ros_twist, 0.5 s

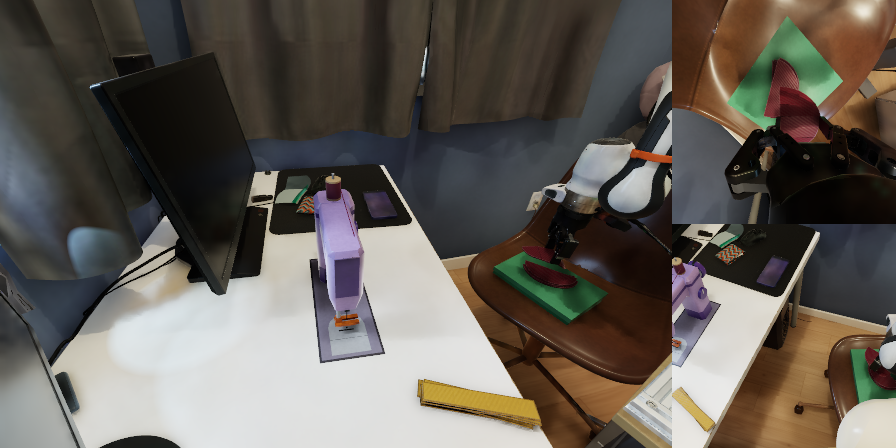R 389 -193 -114, 2 1 -100, -66 75 0, 69. Camera 98 691 460, 74 -39 -55, -48 -88 -2

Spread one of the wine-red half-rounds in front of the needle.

twist: {linear: {x: -0.013, y: 0.201, z: 0.134}, angular: {x: 0.00, y: 0.00, z: 0.58}}
gripper: {position: 0.059}
